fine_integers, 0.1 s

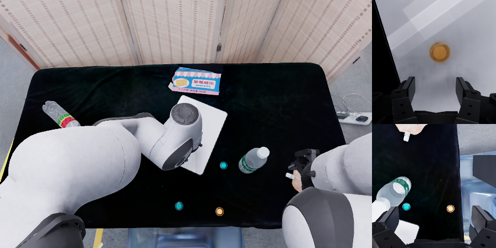R 335 -258 323, 2 0 -100, -100 2 -2, 85. L 477 3 48, -2 -4 -100, 85 -52 0, 50. Camera 250 -10 863, 39 4 -92, 8 -100 -1
33457,-25792,32340,-21925,22313,-126,8492,47749,274,4834,27175,15240,-635,5006

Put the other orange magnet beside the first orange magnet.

33454,-25792,32336,-21925,22314,-124,8491,42841,-1848,6024,27433,14922,-500,5031
